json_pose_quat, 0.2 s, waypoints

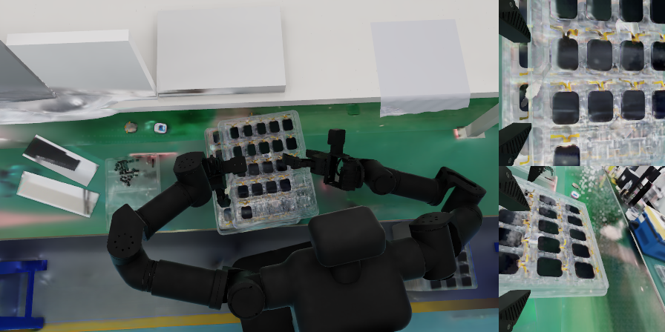R 410 -16 119, 57 52 -64, 12 -82 -56, 108. L 360 224 75, -1 -19 -98, -100 8 -1, 108. Camera 20 222 1492, 27 -6 -96, -22 -98 0
{"right": {"position": [0.410, -0.016, 0.119], "rotation": [0.299, -0.905, 0.035, -0.301], "gripper": 0.108}, "left": {"position": [0.360, 0.224, 0.075], "rotation": [0.066, 0.674, -0.733, 0.066], "gripper": 0.108}}

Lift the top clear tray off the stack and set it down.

{"right": {"position": [0.404, -0.022, 0.125], "rotation": [0.314, -0.901, 0.031, -0.298]}, "left": {"position": [0.355, 0.200, 0.077], "rotation": [0.076, 0.664, -0.741, 0.071]}}
